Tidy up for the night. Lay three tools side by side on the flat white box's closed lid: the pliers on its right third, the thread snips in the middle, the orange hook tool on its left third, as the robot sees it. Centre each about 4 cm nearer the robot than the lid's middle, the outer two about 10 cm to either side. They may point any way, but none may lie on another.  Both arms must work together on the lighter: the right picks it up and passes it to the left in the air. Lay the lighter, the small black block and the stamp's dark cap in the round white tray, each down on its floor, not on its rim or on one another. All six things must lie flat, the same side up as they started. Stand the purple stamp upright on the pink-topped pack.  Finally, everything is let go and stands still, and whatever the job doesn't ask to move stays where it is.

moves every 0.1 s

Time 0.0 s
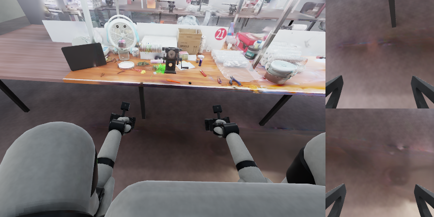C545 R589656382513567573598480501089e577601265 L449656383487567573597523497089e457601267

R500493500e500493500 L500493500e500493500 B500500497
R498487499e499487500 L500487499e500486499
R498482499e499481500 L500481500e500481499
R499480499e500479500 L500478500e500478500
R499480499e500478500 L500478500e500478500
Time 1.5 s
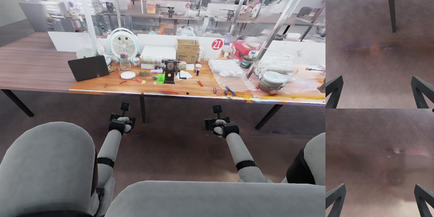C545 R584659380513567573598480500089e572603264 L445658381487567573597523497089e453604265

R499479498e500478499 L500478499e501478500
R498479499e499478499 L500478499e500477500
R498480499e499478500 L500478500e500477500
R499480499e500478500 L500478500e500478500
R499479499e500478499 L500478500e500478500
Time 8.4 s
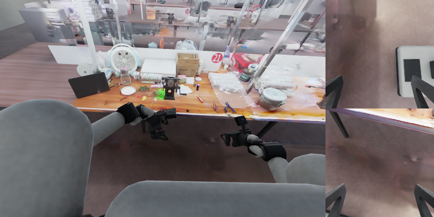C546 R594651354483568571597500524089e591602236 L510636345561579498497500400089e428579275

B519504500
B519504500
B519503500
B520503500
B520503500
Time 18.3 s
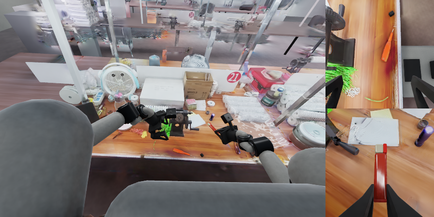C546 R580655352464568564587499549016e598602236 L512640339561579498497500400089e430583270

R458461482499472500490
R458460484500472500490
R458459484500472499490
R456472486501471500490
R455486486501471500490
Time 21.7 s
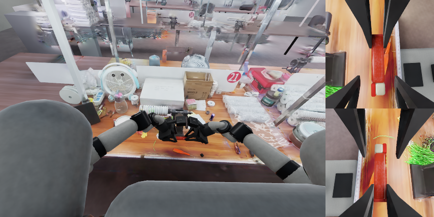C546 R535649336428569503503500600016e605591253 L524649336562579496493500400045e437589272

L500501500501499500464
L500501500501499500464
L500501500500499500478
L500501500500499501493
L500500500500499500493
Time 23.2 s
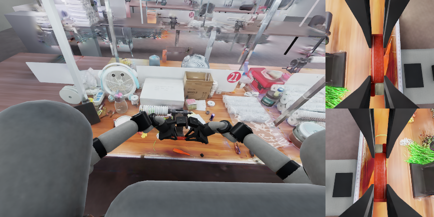C546 R535649336428569503504500600017e605591253 L524649336562579497495500400016e437590271

R499499500500500500520
R499498500500500500517
hold
hold
hold
hold
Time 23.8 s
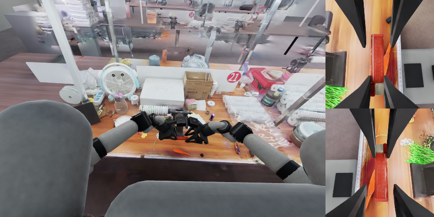C546 R535649336428569503504500600034e605591253 L524649336562579497495500400016e437590271

R506498500501500500516 L494497498
R512497500501500500516 L488496498
R524495500500501500510 L476494494500498500490
R533495499500503500500 L468492490500496500490
R541494496500512499500 L455493480500493500490
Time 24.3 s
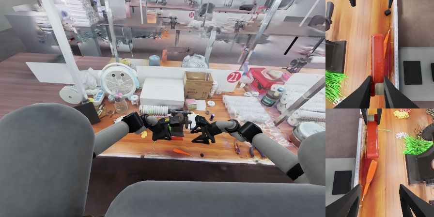C546 R545646337428569507508498600050e610587250 L515647334562578500499501400016e430585266

R544493493499520499500 L446495474500490500490
R545497490498524498500 L438499472499488501490
R544502488497525498500 L438501473498488501490
R541504487497525499500 L436501482499487501490
R541506487497525499500 L436502488499486501490
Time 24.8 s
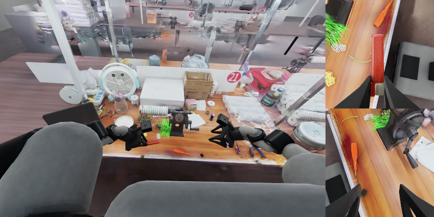C546 R565642336436569534545497589050e618580236 L488645326561578512519501402016e413570252

R540509486497526499500 L436506500499484501490
R539510486497526499500 L437507509499484501490e492464502
R539512487497526500500 L441510525500483501490e498487503
R540511490498526501500 L448510534500484501490
R541510492499527500500 L461508548501485499490
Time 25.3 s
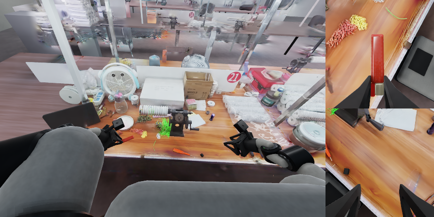C546 R588646331461572558582498557050e611587219 L454653335552580529549500413016e410561251

R542511493499527500500 L470507553501486498490
R542513493499527500500 L477510557501487498490
R544514494499527500500 L481510559501488498490
R542515494499525500500 L488507560502490498490
R538514495499523500500 L492504558502492498490
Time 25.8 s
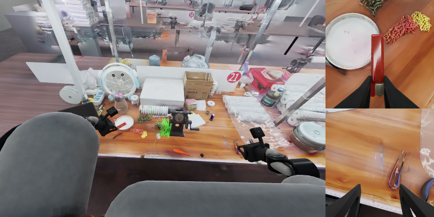C546 R607653328487573567598498520050e602595213 L441661358545580539565500424016e420579259

R525510497500516501500 L497500544502495498490
R517507498500511501500 L502496531502497498490
R508502499500505500500 L505493517
R504500500 L504493509
R502499500 L503493505
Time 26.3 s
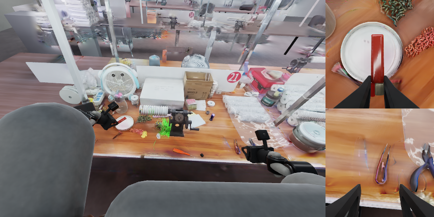C546 R614656327498573569600499504050e598598214 L439663369543580542570500429016e427583269

R502499499 L503493504
R502500499 L503493504
R502500499 L502493504
R502500499 L501494504
L501496503
L501498501
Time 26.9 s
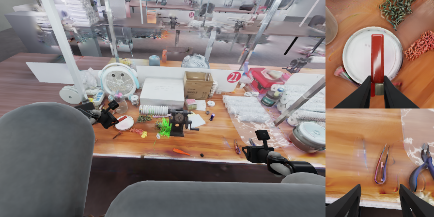C546 R614656327498573568600499504050e598598214 L440661371544579543570500428016e428583269

hold
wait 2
L503505503
L506510507
L511519512
L515525516
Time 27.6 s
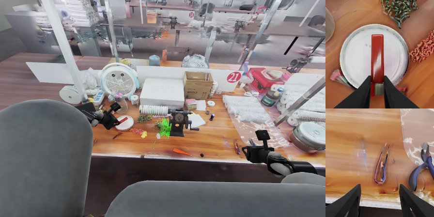C546 R614656327498573568600499504050e598598214 L441668373543580542570501428016e432585273

L513520511
L511512506
L504503505
L500502503
L502501502
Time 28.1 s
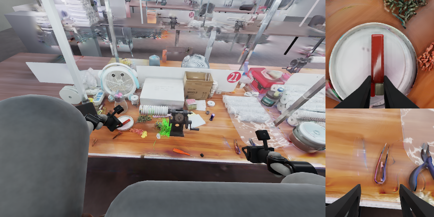C546 R614656327498573568600499504050e598598214 L443674375543579543570500428016e440587279

L502501501
L501499501500500499514
L501499501500500500510
L501499501500500500507
L501498501
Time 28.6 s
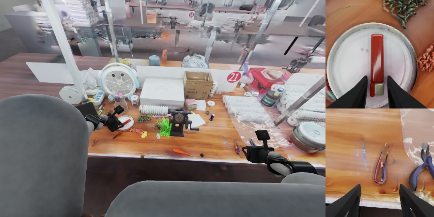C546 R614656327498573568600499504050e598598214 L444675375544579542570500428026e440587280

L501498501
L500498501
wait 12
L500492500
L500486500
L499475498
L493470494
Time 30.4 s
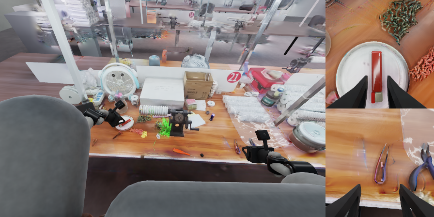C546 R614656327498573568600499504050e598598214 L446667378546578543569500427025e437586278

L502470475498505503520
L511473458497511503520
L520486443496515504512
L520496438496516505500
L528500437495518505500
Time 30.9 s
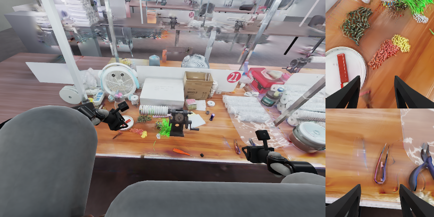C546 R614656327498573568600499504050e598598214 L457653357551580531550501413044e420576263

L532498441496519505500
L536495447497520505500
L539496450498520505500
L544497454498522506500
L547497459498523506500
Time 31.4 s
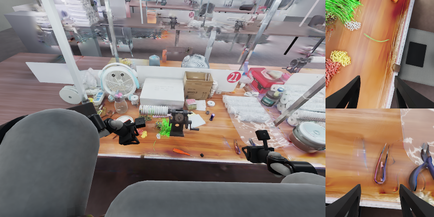C546 R614656327498573568600499504050e598598214 L478651332551585509515501401044e415569259

L552496466498524505500
L557494475500523504500
L563496481500523504500
L565497486500524504500
L566498495501523504500
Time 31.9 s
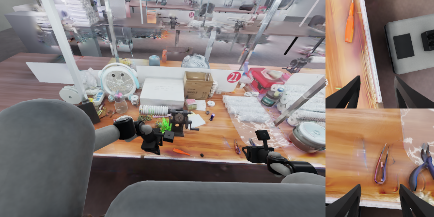C546 R614656327498573568600499504050e598598214 L507651320543590488474499404044e425577267

L565499500502522504500
L566501505502522503500
L566501509502522502500
L566502514502521502500
L566502515503521502500
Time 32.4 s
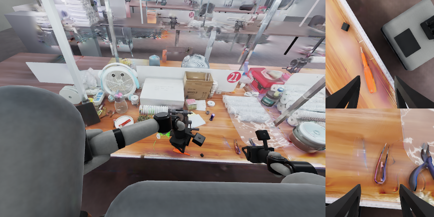C546 R614656327498573568600499504050e598598214 L537654325531593477441500419044e450585284

L562503516503519502500
L557503515502517502500
L541501511501512502500
L527498507501507501500
L513496505501503500500
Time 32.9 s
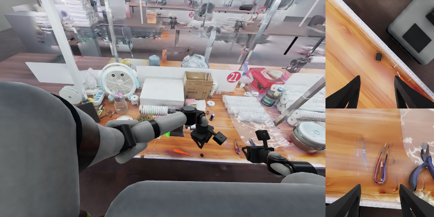C546 R614656327498573568600499504050e598598214 L559655330524594475426501433044e474584293

hold
L497501500
L496501500
L496501500
L498500500
L498500499
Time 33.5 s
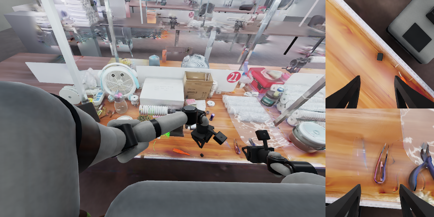C546 R614656327498573568600499504050e598598214 L559656331523594475425501434044e475584293

hold
hold
hold
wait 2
L501504498500502500500
L503509496500504500500
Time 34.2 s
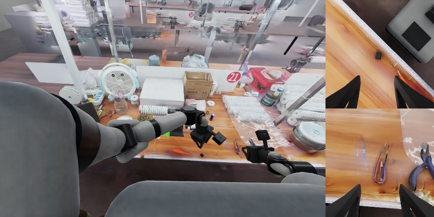C546 R614656327498573568600499504050e598598214 L557657331521594474424499435044e475584293

L506523492500507500500
L513531487500510498500
L516531487500509497500
L514527491500506498500
L512516496500503498500
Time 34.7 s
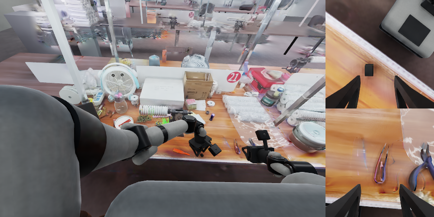C546 R614656327498573568600499504050e598598214 L558673326516594471416497445044e484585292

L512508497500501497500
L510502499501500497500
L508501499
L506501499
L506501500
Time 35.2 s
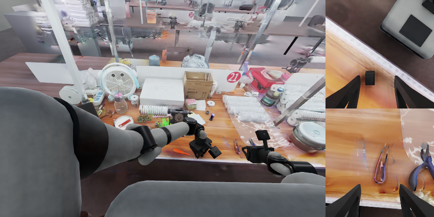C546 R614656327498573568600499504050e598598214 L559676326516594471416498446044e488585292

L506499500500500498460
L507498500500500498460
L506498499500500498470
L506497500500500498490
L506497499500500498491
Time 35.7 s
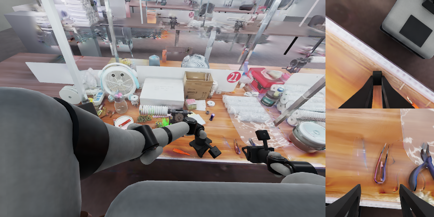C546 R614656327498573568600499504050e598598214 L559676326516594471416498446011e489584292

L506497500501500498491
L505498500
L502498500
hold
hold
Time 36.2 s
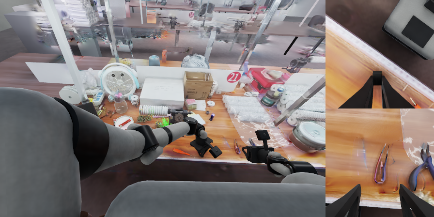C546 R614656327498573568600499504050e598598214 L561676326518594472416500446011e488585292

hold
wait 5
L501492500
L500486500
L497474500
L489467501499498502491
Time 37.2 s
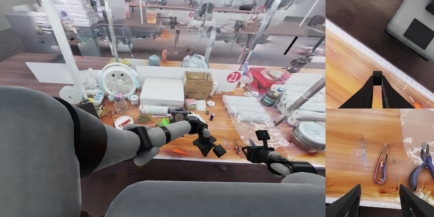C546 R614656327498573568600499504050e598598214 L563668325521594472415503447011e482585291

L468468494499491502491
L448475486499485503491
L427491481498481504491
L421498484498479504491
L425497489499477503491
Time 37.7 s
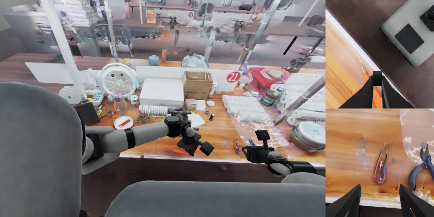C546 R613652330499573568600499504050e596594216 L538653322527594478434502425010e449579288

L429494490499476502491
L429495493499475502491
L427496498499474502491
L428494508500473502491
L429494510499473502491
